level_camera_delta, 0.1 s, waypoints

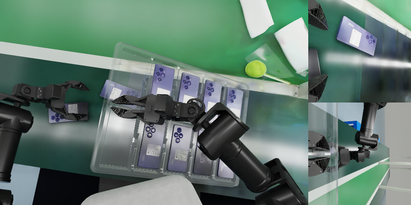R -124 762 117, -93 33 15, 16 0 99, 11. L -259 977 160, 72 70 -3, -5 1 -100, 92. Camera 1011, 0 99 16, 100 0 0

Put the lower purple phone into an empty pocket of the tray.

R499501501500500500489 L563497522501508499501
